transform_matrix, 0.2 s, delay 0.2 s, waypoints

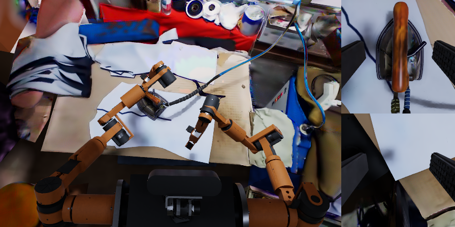R 340 -81 179, 4 4 -100, 83 -56 1, 71. L 619 169 187, 19 25 -95, 79 -61 0, 73. Camera -29 24 1380, 39 1 -92, 2 -100 0
right matrix: 0.562 0.826 0.037 0.340 0.825 -0.563 0.044 -0.081 0.057 0.005 -0.998 0.179; gripper: 0.071
left matrix: 0.582 0.790 0.191 0.619 0.751 -0.613 0.246 0.169 0.312 0.000 -0.950 0.187; gripper: 0.073

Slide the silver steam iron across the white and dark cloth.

right matrix: 0.561 0.827 0.035 0.340 0.825 -0.562 0.055 -0.081 0.065 -0.002 -0.998 0.180; gripper: 0.072
left matrix: 0.589 0.785 0.190 0.620 0.748 -0.619 0.239 0.167 0.305 0.002 -0.952 0.176
